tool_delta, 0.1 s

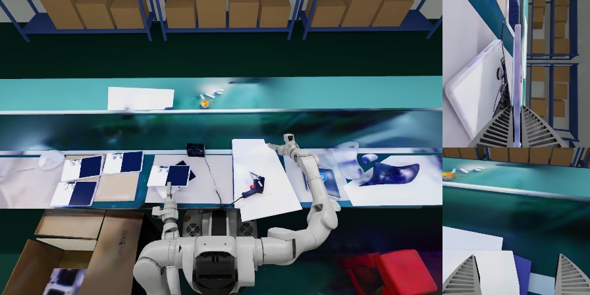R 359 1240 887, -16 65 74, 98 0 22, 119. L -323 1299 623, -16 17 97, -3 -99 16, 10. Camera 1360, -1 82 57, 100 1 0

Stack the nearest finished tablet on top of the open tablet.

R500500500500500500501 L497491502504499500490
